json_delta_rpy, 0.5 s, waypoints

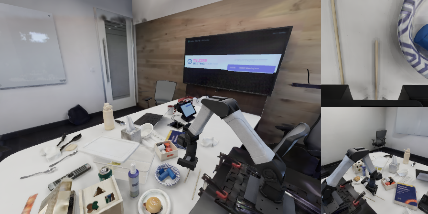R 356 -81 18, -5 12 -99, 97 23 -2, 25. Camera 87 534 648, 62 -71 -34, -75 -66 3

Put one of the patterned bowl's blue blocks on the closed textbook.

{"arm": {"position": {"x": 9.2, "y": 11.6, "z": 47.9}, "rotation": {"roll": 3.0, "pitch": -1.6, "yaw": -5.7}, "grip": 0.33}}
